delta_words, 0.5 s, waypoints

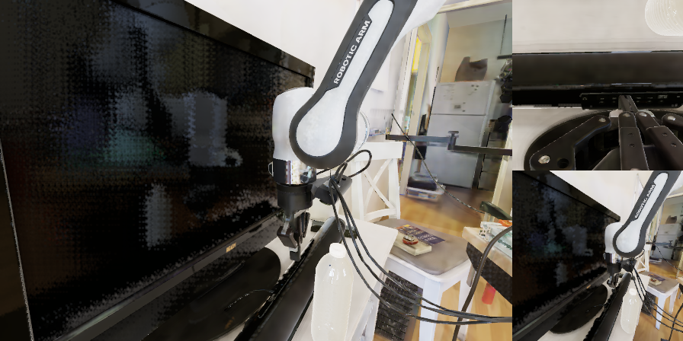R 97 299 497, 8 100 -2, -50 2 -86, 0. Camera 410, 1 22 98, 100 -4 0

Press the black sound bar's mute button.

R left 9 down 19 away 2 tipleft 2 open 1
